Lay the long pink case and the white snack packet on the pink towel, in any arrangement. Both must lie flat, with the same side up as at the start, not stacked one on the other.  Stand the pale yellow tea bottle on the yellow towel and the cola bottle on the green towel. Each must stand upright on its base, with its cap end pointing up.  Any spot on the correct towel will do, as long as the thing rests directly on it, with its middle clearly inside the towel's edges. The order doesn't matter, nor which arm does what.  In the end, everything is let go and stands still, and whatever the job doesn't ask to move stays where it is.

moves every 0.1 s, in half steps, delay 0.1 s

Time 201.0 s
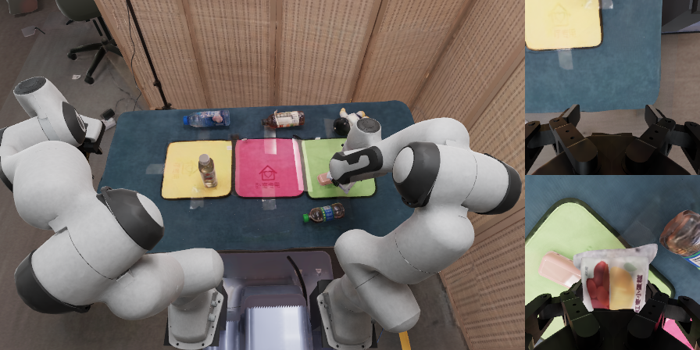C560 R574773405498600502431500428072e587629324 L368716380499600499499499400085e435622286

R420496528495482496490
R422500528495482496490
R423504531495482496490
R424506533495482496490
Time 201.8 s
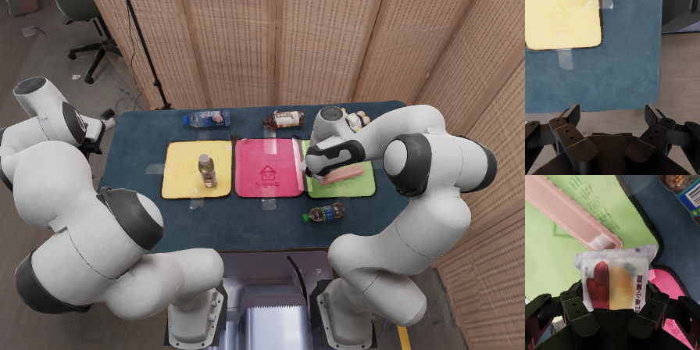C560 R549774415498600502445501417072e586634335 L368716380499600499499499400085e435622286

R421512538495480496490
R421516538495480496490
R421516538495482496490
R423522539497482497490
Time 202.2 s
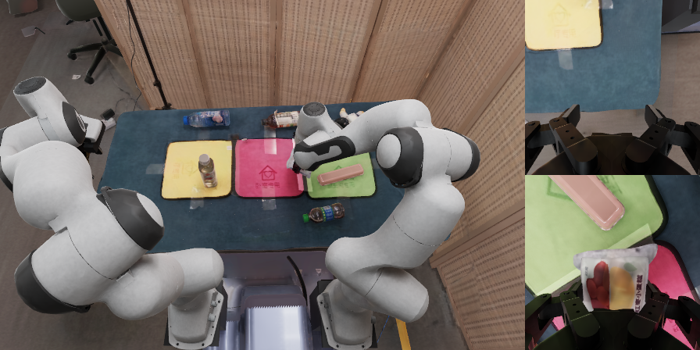C560 R535776422498600501454500411072e584640344 L368716380499600499499499400085e435622286

R425524539497482497490
R450518530497486497490
R460524524497488495490
R469526521497490495490
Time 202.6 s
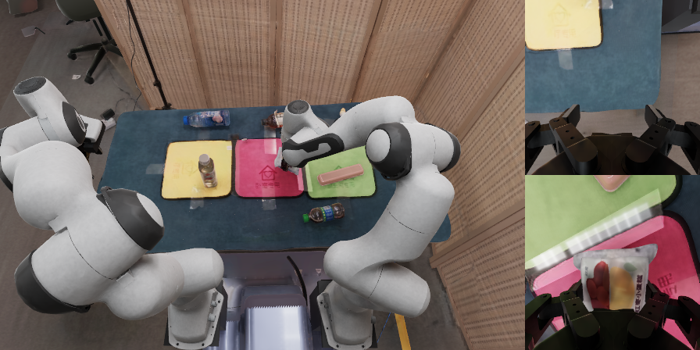C560 R525780426498600501461500408072e581646351 L368716380499600499499499400085e435622286

R474528520497490495490
R479520515497494497490
R489518509
R498516506
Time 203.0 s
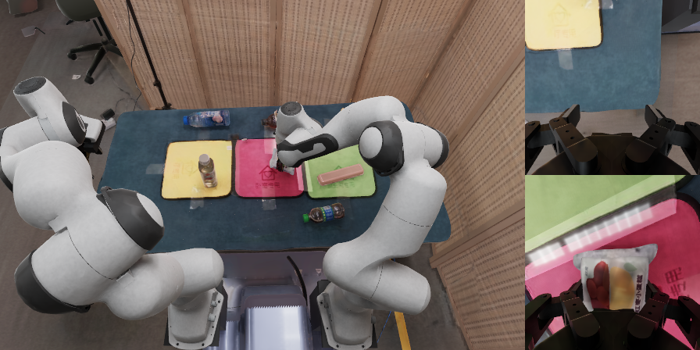C560 R521785428498600500465499406072e580650355 L368716380499600499499499400085e435622286

R503514503
R503508503
R501506502
R499506502
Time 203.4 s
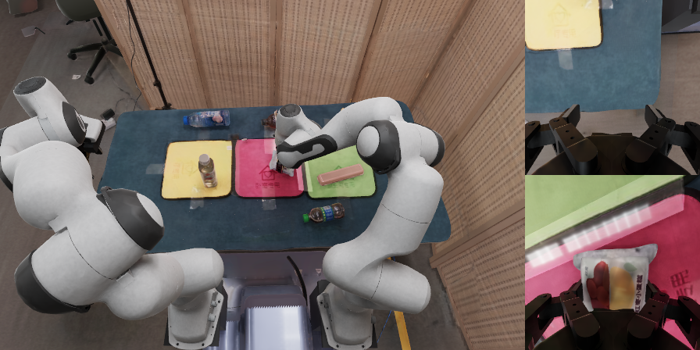C560 R521789429499600499465498406072e579653358 L368716380499600499499499400085e435622286

R499504502
R497504503
R497502503
R497498503
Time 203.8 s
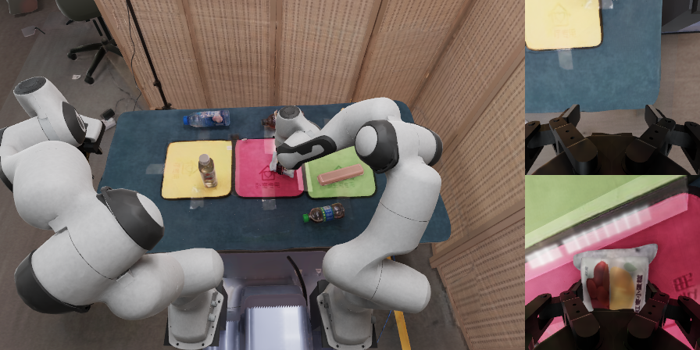C560 R521791428500600499465499406072e579654359 L368716380499600499499499400085e435622286

R497498503
R497498503
R497498503
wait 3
R500496500500498500514
R501496498500500500513
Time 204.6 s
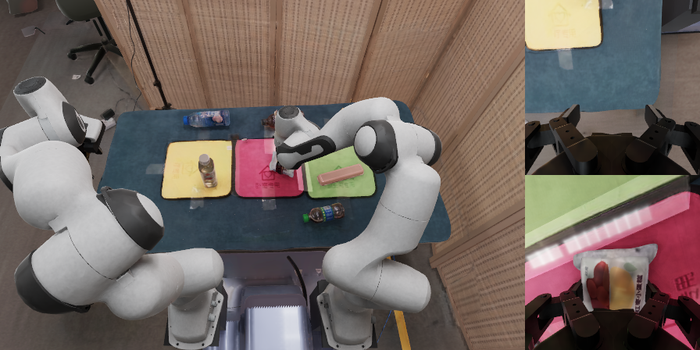C560 R521791429500600499465499406072e578654359 L368716380499600499499499400085e435622286

R501496498500500500513
R501494498500500500507
R501482498
R501468498
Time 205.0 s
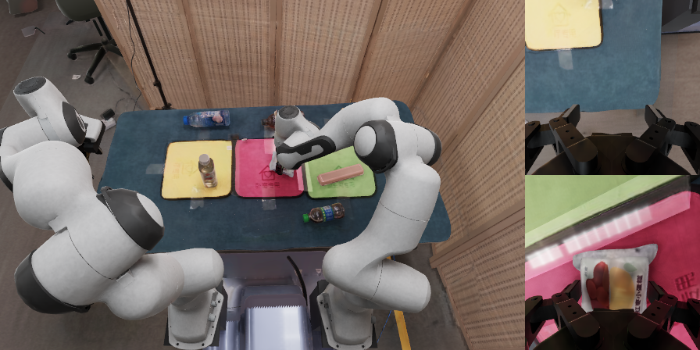C560 R521791429500600499465499406085e578654359 L368716380499600499499499400085e435622286

R501446498
R502424494
R520410487498496499491
R544402477497490497491
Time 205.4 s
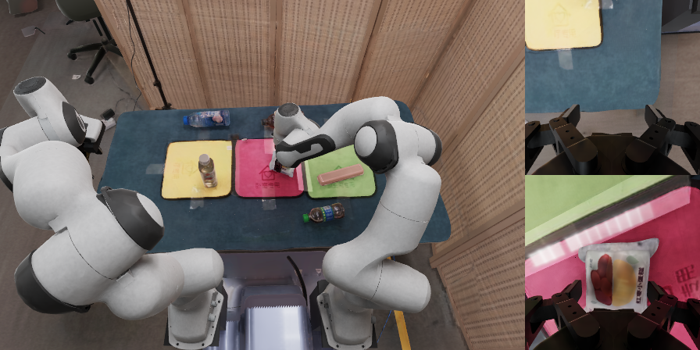C560 R519786431498600501465500406082e579652357 L368716380499600499499499400085e435622286

R574414464497484497494
R593428455495480495500
R604446446495478495500
R605458442493476496500
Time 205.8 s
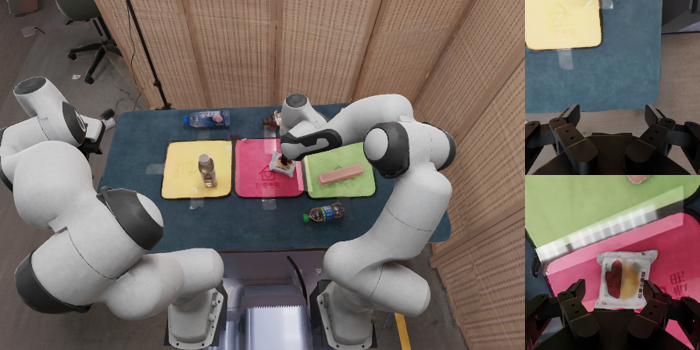C560 R528776431499600502472502404076e582646350 L368716380499600499499499400085e435622286

R602464439493474496500
R599468442494474498500
R596472444496474499500
R596474446496474499500
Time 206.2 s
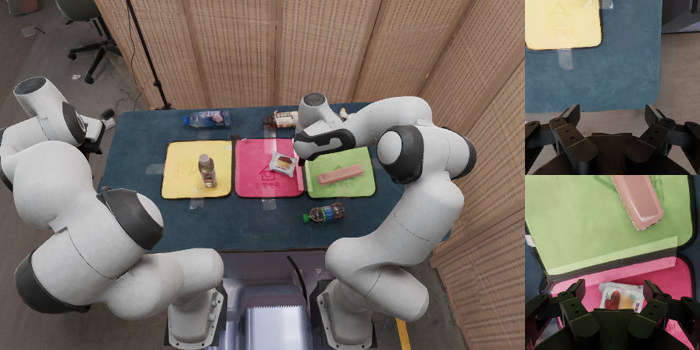C560 R543773428499600500483500401076e587641343 L368716380499600499499499400085e435622286

R594478445498474499500
R594482447499474498500
R594486447499476498500
R592488446498476499500
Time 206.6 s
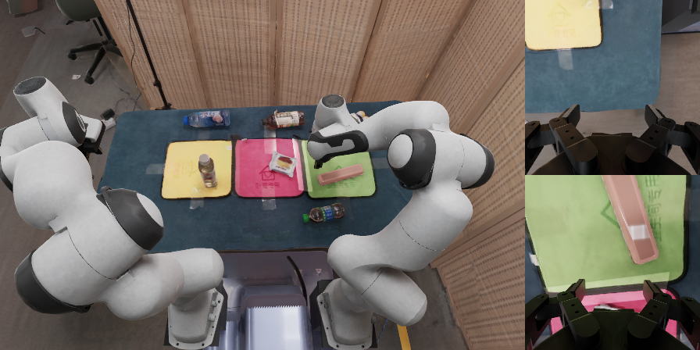C560 R557772424500600500495500400076e591638338 L368716380499600499499499400085e435622286

R591492448498476499500
R589496450498474499500
R562496457498480499500
R555500459498482499500
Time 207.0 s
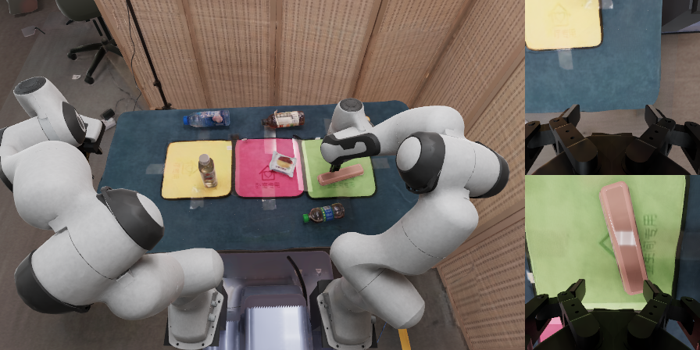C560 R569773421500600500504500400076e594636334 L368716380499600499499499400085e435622286

R546500461498484499500
R546502463499484498500
R539500465499488498500
R536506468499490498500
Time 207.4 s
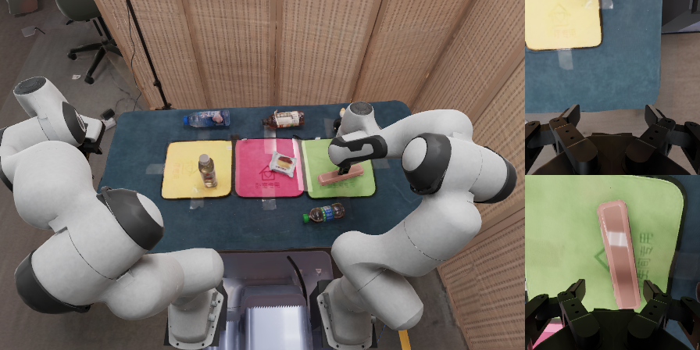C560 R575774419499600500511500401076e596636332 L368716380499600499499499400085e435622286

R531508471499490498500
R526510472499490498500
R523512475499492498500
R521512477499492498500
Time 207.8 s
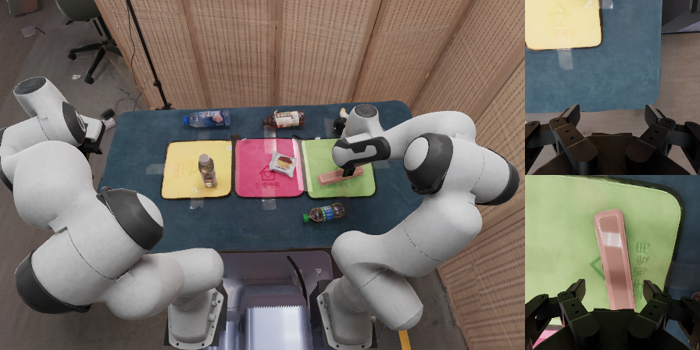C560 R579776418499600500514500401076e597636332 L368716380499600499499499400085e435622286

R518514478499492498500
R516516480500492500500
R512516480500492500500
R507512481500494500500
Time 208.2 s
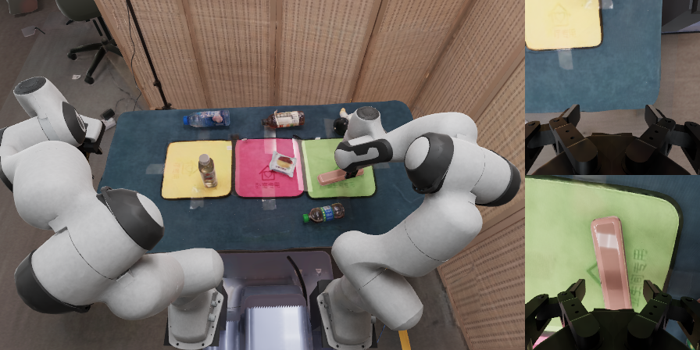C560 R581777417500600500515500401076e597637332 L368716380499600499499499400085e435622286

R505508483
R502502486
R500500485
R500500485
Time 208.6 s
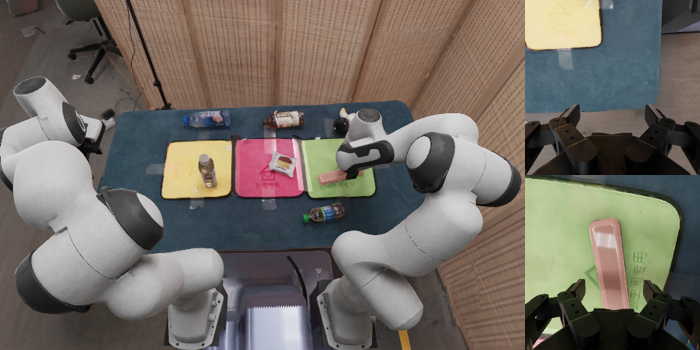C560 R582778416500600500516500401076e598637332 L368716380499600499499499400085e435622286

R502500486
R503498488
R504496493
R505494495
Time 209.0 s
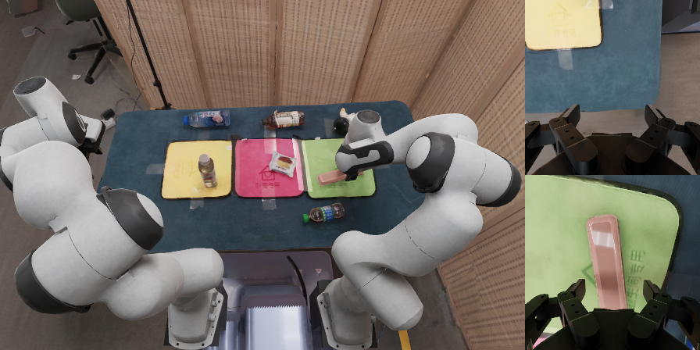C560 R581779415500600500518500402076e598637332 L368716380499600499499499400085e435622286

R507494498
R507494498
R504496499
hold
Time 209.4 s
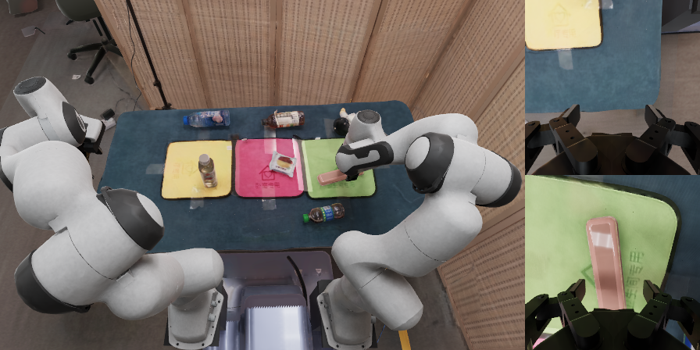C560 R582778415501600500518500402076e598637331 L368716380499600499499499400085e435622286

hold
hold
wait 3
R489500509499488502500
R480502519498474501500
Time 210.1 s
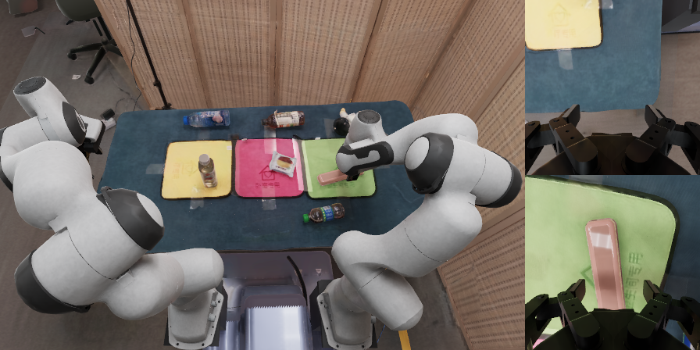C560 R582778415501600500518500402076e597636331 L368716380499600499499499400085e435622286

R479520523498476501500
R481540524498484501500
R486554521498492501500
R490564520
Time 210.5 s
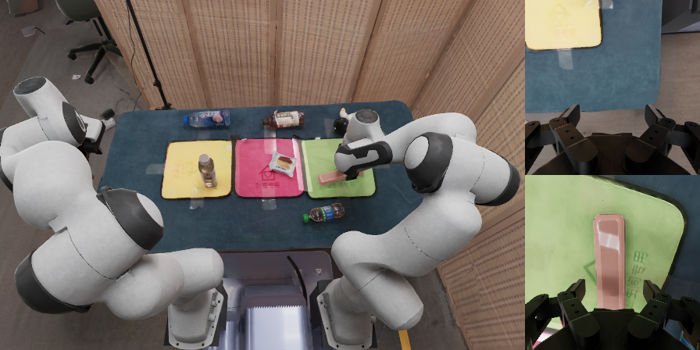C560 R580780416501600500528500404076e598638333 L368716380499600499499499400085e435622286

R493560519
R495552519
R495542519
R495532519
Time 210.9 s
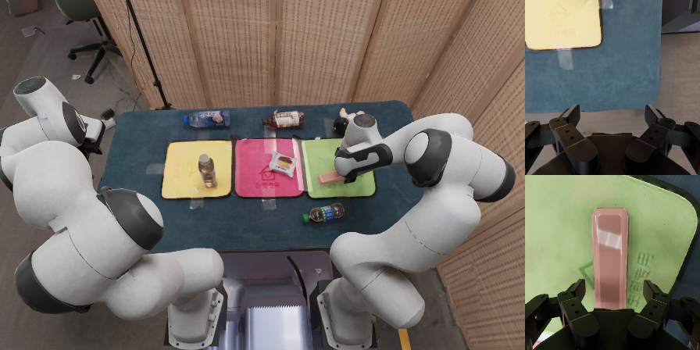C560 R580786416500600499530499404076e600641337 L368716380499600499499499400085e435622286

R495524519
R495520517
R495518517
R496516515
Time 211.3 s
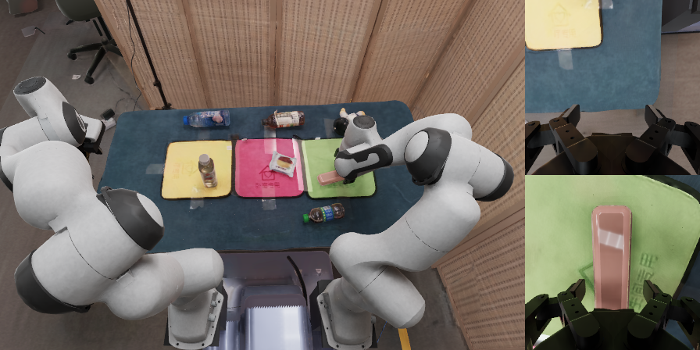C560 R580787416499600499530499404076e601642338 L368716380499600499499499400085e435622286

R496516515
R496516513
R497516512501500498460
R498512508500500500460
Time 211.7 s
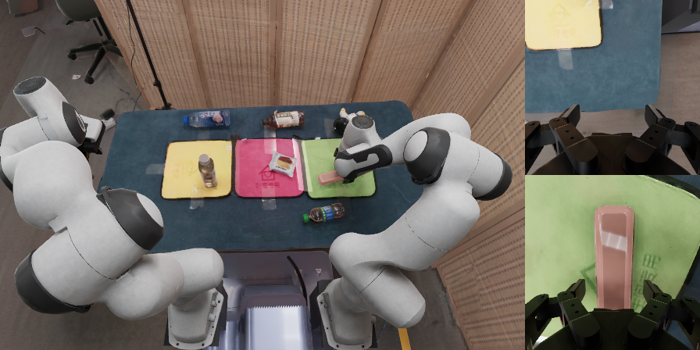C560 R579789417500600500529500404073e601643339 L368716380499600499499499400085e435622286

R499506504500500500460
R502502501500500500460
R503486497500500500460
R504476495500500500460
